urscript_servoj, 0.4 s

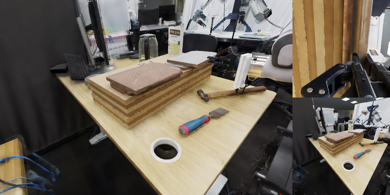R joints -2 18 -30 -155 143 93 -79, 527 -147 157, 99 13 -3, 3 1 100, 15. Camera 164 513 357, 70 -51 -50, -61 -79 -4
servoj([-0.0262, 0.3226, -0.5173, -2.7048, 2.4942, 1.6271, -1.3761])
rq_move(211)

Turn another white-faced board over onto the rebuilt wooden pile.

servoj([0.0048, -0.0842, -0.5612, -2.7016, 2.1708, 2.1019, -1.2526])
rq_move(254)
